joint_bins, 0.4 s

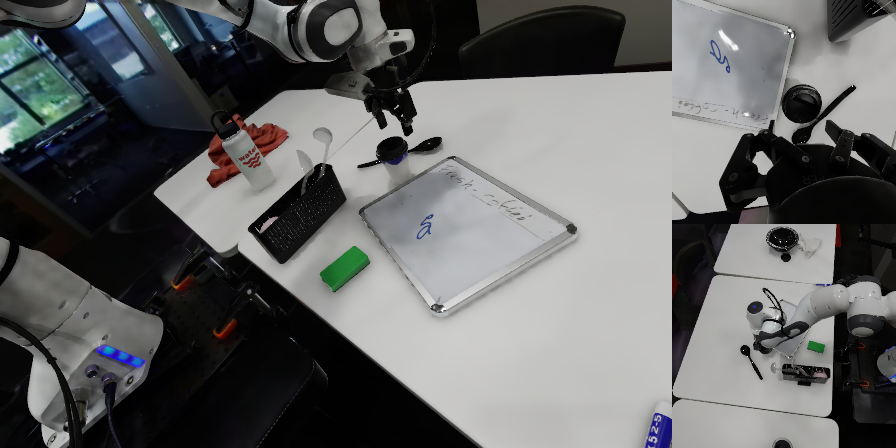R joints -4 49 -5 -88 6 138 1, 701 -97 131, 1 1 -100, 25 97 1, 88. Camera 172 -594 508, 37 70 -61, 62 -68 -39

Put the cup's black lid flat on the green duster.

128 133 128 135 128 126 129 254
